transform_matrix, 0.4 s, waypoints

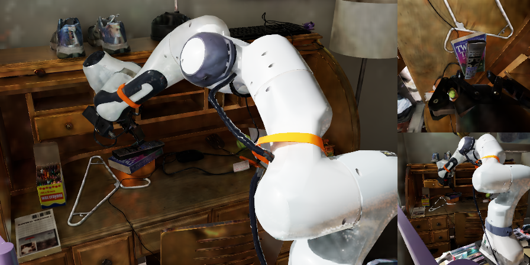R 801 -55 148, 18 -39 -90, 98 7 17, 78. Camera -272 450 715, 73 -53 -43, -58 -81 0
matrix: 0.000 0.983 0.185 0.801 0.917 0.073 -0.392 -0.055 -0.399 0.170 -0.901 0.148; gripper: 0.078

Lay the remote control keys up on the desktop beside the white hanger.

matrix: 0.016 0.981 0.194 0.817 0.916 0.063 -0.396 -0.074 -0.401 0.185 -0.897 0.099
